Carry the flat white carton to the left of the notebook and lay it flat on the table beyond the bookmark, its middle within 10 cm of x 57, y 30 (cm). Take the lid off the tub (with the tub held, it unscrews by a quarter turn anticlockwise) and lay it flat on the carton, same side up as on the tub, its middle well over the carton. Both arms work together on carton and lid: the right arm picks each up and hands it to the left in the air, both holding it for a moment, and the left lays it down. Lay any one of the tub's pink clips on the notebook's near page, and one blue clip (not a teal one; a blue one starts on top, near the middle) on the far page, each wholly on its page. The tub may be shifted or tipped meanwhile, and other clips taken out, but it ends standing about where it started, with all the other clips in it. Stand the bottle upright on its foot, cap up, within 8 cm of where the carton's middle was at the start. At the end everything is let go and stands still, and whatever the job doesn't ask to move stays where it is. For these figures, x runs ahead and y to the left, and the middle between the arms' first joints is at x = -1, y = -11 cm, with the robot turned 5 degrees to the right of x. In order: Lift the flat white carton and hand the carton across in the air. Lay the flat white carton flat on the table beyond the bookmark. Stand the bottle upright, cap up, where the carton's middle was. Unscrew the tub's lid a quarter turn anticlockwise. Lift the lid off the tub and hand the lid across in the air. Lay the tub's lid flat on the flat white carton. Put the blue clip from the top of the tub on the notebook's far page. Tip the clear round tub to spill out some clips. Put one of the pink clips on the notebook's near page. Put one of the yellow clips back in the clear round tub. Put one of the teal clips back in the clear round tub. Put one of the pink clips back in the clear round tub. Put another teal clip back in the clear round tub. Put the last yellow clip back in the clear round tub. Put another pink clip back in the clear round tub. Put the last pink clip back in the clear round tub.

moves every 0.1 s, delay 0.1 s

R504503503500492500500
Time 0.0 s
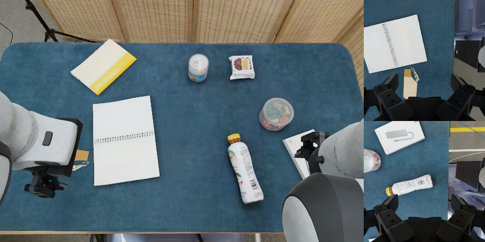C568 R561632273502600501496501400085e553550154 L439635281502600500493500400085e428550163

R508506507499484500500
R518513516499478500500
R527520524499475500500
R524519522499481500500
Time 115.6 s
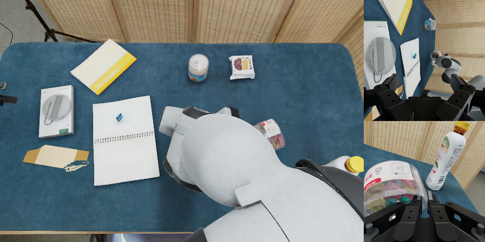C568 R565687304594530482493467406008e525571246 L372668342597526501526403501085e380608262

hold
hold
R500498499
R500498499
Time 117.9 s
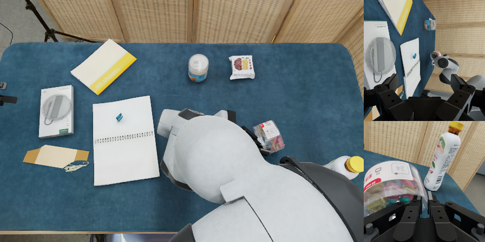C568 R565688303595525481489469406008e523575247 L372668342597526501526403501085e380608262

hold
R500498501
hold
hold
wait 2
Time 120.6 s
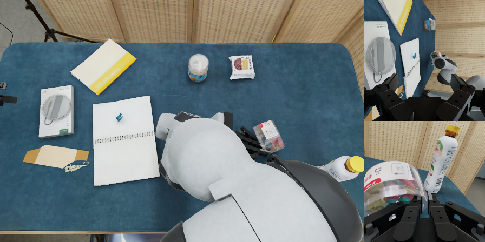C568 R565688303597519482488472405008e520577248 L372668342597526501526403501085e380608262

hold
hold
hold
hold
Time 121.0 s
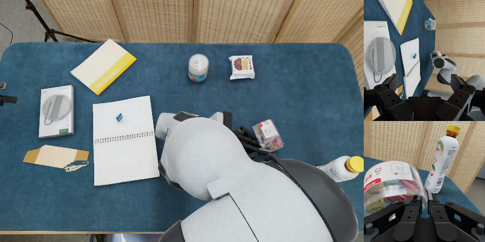C568 R564688303597518482487472405008e520578249 L372668342597526501526403501085e380608262

hold
hold
hold
hold
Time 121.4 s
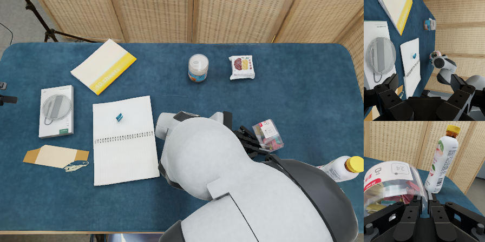C568 R564688303597518482487472405008e520578249 L372668342597526501526403501085e380608262

hold
hold
hold
hold
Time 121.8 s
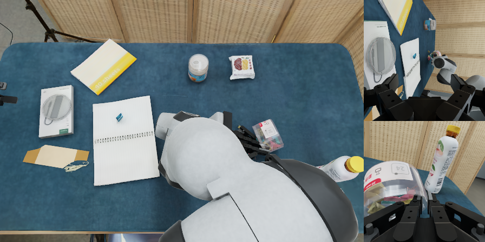C568 R564688303597518482487472405008e520578249 L372668342597526501526403501085e380608262

hold
hold
R501496499498501508492
R503492500495501516492
R504490500493503523492
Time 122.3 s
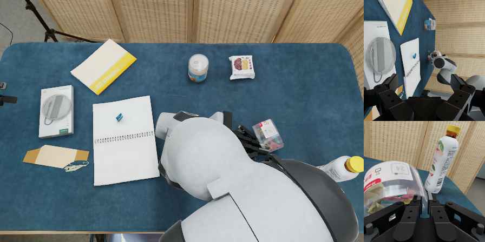C568 R564687304596520482488471405008e522576248 L372668342597526501526403501085e380608262

R505489498493506528492
R506489498493509530492
R505492498494511530492
R504493500494511530492
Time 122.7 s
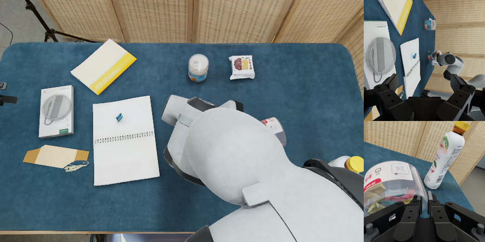C568 R567683305588540473489462408008e529569245 L372668342597526501526403501085e380608262

R504494502495511530492
R504493505496511530492
R504492509497511530492
R505491514498511529492
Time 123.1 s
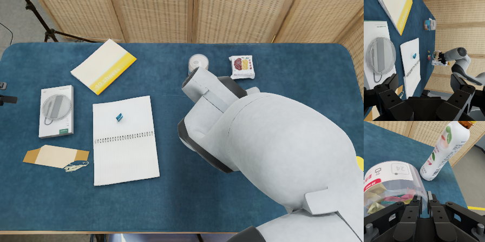C568 R570681305571559460488454412008e538563243 L372668342597526501526403501085e380608262

R505491518499510529492
R506493521500510529492
R506495522501510529492
R506496523502511529492
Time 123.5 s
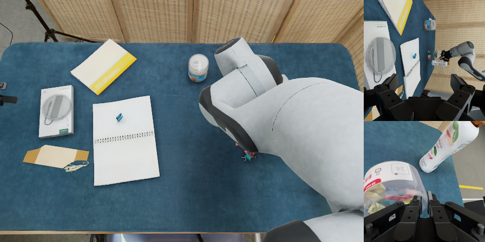C568 R573677308548573451489450414008e546561242 L372668342597526501526403501085e380608262

R507498524503511529492
R507499526504511528492
R507501527504510528492
R507503527505510527492
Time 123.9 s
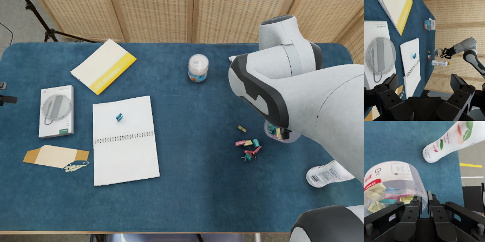C568 R577676313521583449492449414008e554561243 L372668342597526501526403501085e380608262

R507506527505510527492
R506509526506510527492
R505510526506511527492
R504512525507511527492
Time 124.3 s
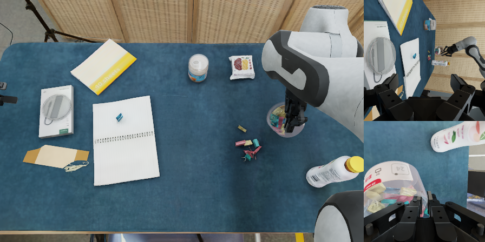C568 R580676318494588452494452412008e561563245 L372668342597526501526403501085e380608262

R504512524507511527492
R502513522508510526492
R501513520509510526492
R499514518510510526492
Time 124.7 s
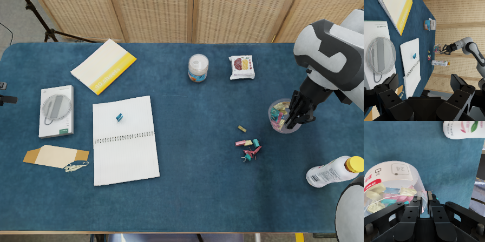C568 R581680321468586460494456410008e569566247 L372668342597526501526403501085e380608262

R497514517512511526492
R496516515513511525492
R495517513514511524492
R494519511515511523492
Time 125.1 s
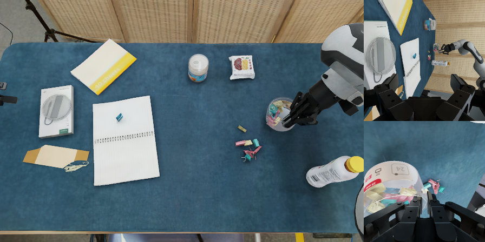C568 R580683324444578473493463407008e576569248 L372668342597526501526403501085e380608262

R494520509515511520492
R495516508512509515492
R496514507509506507492
R497511508507503502492
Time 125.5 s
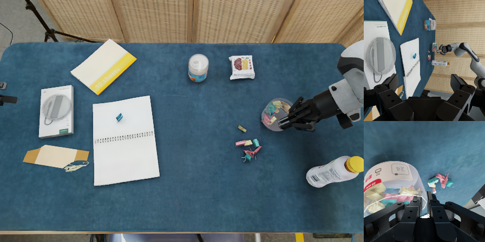C568 R580689324430570484491469405008e581571248 L372668342597526501526403501085e380608262

R496510509506502499492
R496510509505501498492
R498511507505501498492
R499512506504501497492
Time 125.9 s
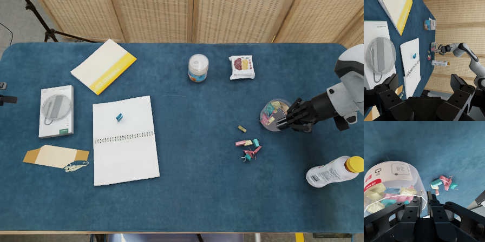C568 R579691325431571486490471405008e581571248 L372668342597526501526403501085e380608262

R500511505504501498492
R500509505504501499492
R500507505504501499492
R501505505504501499492
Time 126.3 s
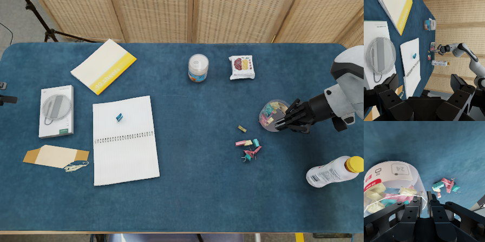C568 R578692325432573487489472405008e581571249 L372668342597526501526403501085e380608262

R500504505504501500492
R500504505503501500492
R499503504
R499502503
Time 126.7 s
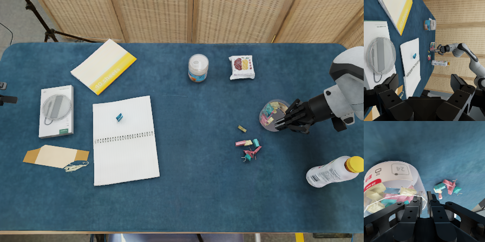C568 R578693325433573488488474404008e581571249 L372668342597526501526403501085e380608262

R500501502
hold
hold
hold
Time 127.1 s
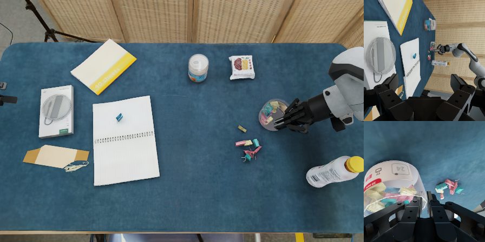C568 R578693326433573489488475404008e581571249 L372668342597526501526403501085e380608262

hold
hold
hold
hold
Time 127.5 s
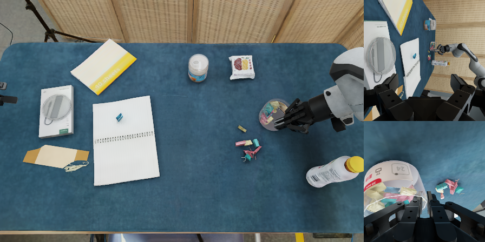C568 R578693326432573489488475404008e581571248 L372668342597526501526403501085e380608262

hold
R500500500500499500514
R500500500500499500514
R500500500500499500514
R500500500500500500506
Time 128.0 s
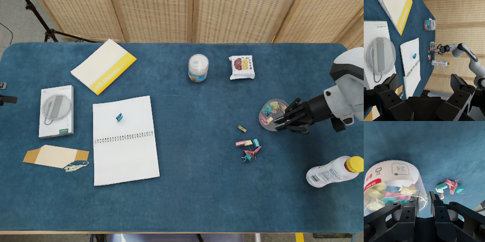C568 R578693326432573489488475404022e581571248 L372668342597526501526403501085e380608262

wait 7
R500482500
R500464500
R496458498503497494500
R492456495505495489500
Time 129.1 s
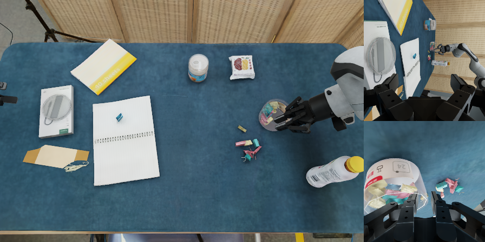C568 R579690327433573491488477403022e580569247 L372668342597526501526403501085e380608262

R482464488507492484500
R473475480508490479500
R462484473509488477500
R456489468509487476500
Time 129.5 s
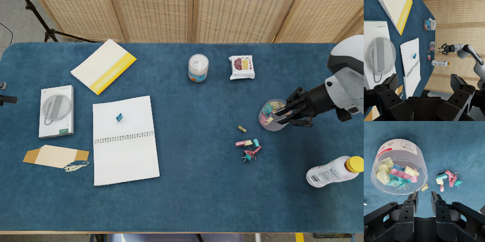C568 R574682328445583493494487401022e573561240 L372668342597526501526403501085e380608262

R454492465508487477513
R455493464508488478513
R469493469506492483511
R471495470506492482500
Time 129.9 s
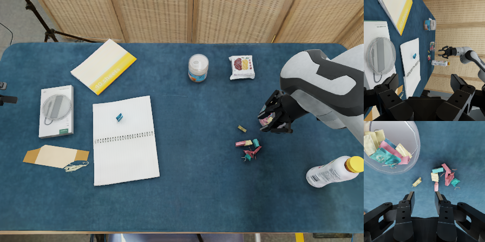C568 R559681321463593494506496400035e564553232 L372668342597526501526403501085e380608262

R474496473505492482500
R479497477504493484500
R477498479504493485500
R480498482504494485500
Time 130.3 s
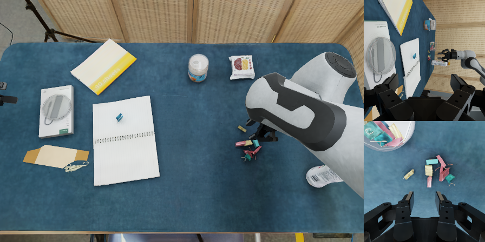C568 R551682316477597495515499401036e558549226 L372668342597526501526403501085e380608262

R484498484504494486500
R487497486504496488500
R490498488504497490500
R493498490503498491500
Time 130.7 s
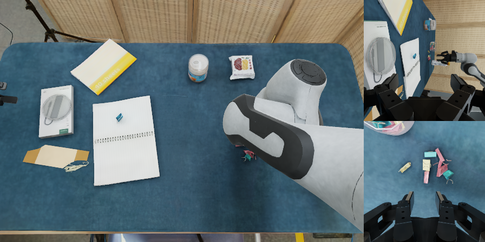C568 R546684313488599497522500402036e555548224 L372668342597526501526403501085e380608262

R495499491503498491500
R495499492503498491500
R494499492503498492500
R493499492503498492500
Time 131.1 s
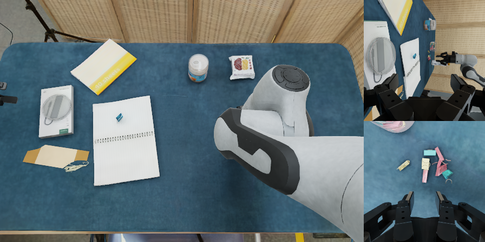C568 R544685312494600498526499403036e554548223 L372668342597526501526403501085e380608262

R495498493502499494500
R497497495502500495500
R500495496502501497500
R502495497502502497500
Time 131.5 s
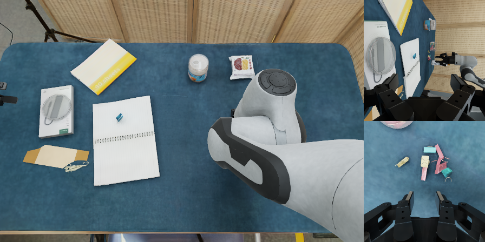C568 R542686311498600498528499404036e553548223 L372668342597526501526403501085e380608262

R502495497502502498500
R502495497502502498500
R501495497
R501496497
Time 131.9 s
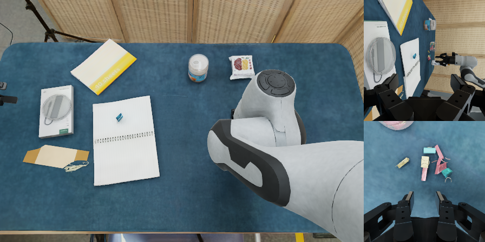C568 R542685311499600499527500404036e553548222 L372668342597526501526403501085e380608262

R501497498
R501498499
hold
hold
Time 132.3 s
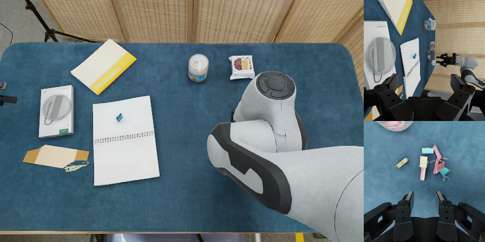C568 R542684310500600500526500404036e553547221 L372668342597526501526403501085e380608262

hold
hold
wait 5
R506515504500504500488
R512527507500509500488
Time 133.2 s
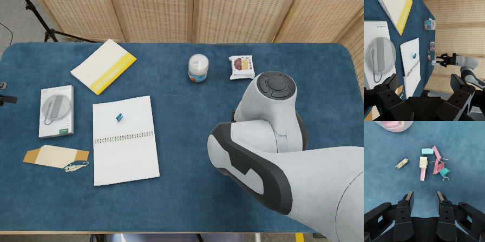C568 R543684310500600500526500403033e553548222 L372668342597526501526403501085e380608262

R515532508499511500491
R513537508499510500500
R509535508499508500500
R505527509500506500500
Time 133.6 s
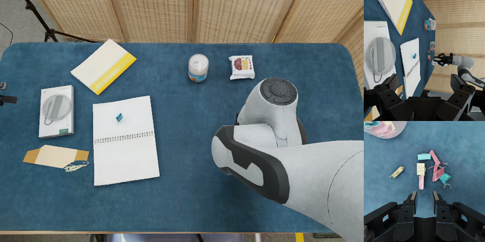C568 R547693310500600500516500401024e553550227 L372668342597526501526403501085e380608262

R502522509500504500500
R501518509
R501513509
R501512508
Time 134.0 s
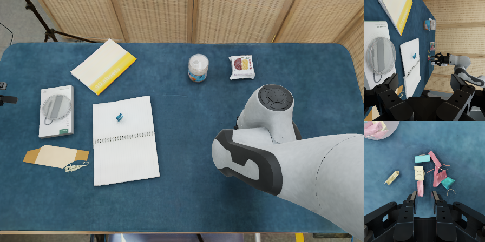C568 R547698311500600500514500401024e553552232 L372668342597526501526403501085e380608262

R501512508
R501512508
R501513507
R501513507
